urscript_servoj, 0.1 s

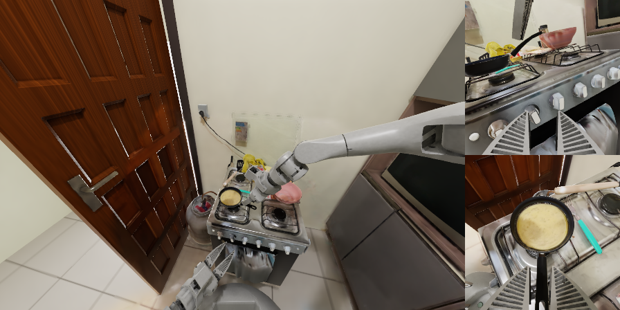R joints 53 -50 -124 -119 107 -34 -22, 499 -49 109, 30 34 -89, 74 -67 0, 28. L joints 85 33 26 -89 4 -34 3, 339 41 -24, 77 -60 -22, -64 -74 -21, 38. Base. Camera 51 25 665, 85 -1 -53, 0 -100 0
servoj([0.9204, -0.8657, -2.1666, -2.0699, 1.8694, -0.5996, -0.3783]) # right
rq_move(195) # right
servoj([1.4749, 0.5768, 0.4573, -1.5539, 0.0657, -0.5872, 0.0475]) # left
rq_move(173) # left
set_base([0.000, 0.000, 0.0000])

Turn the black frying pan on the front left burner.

servoj([0.9253, -0.8659, -2.1713, -2.0708, 1.8723, -0.6018, -0.3787]) # right
rq_move(190) # right
rq_move(170) # left
set_base([0.000, 0.000, 0.0002])
